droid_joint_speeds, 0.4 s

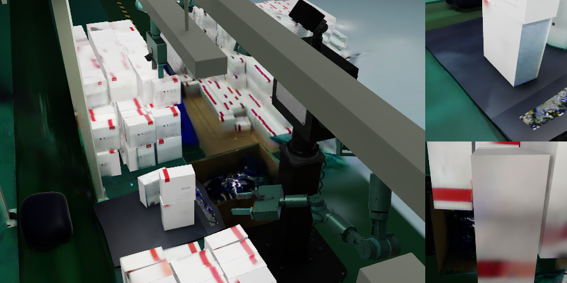R joints 20 27 0 -82 95 109 31, 430 -517 450, 2 -4 -100, 7 -100 5, 80. L joints 85 61 -16 -107 67 54 -93, 318 174 194, 81 -53 -26, -55 -84 0, 80. Camera 873 1409 1403, -28 -77 -56, -94 35 0

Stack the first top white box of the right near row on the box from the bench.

[0.60, -0.47, -0.57, -0.78, 0.23, -0.19, 0.30, 0.00, 0.00, 0.00, 0.00, 0.00, 0.00, 0.00, 0.00, 0.00]
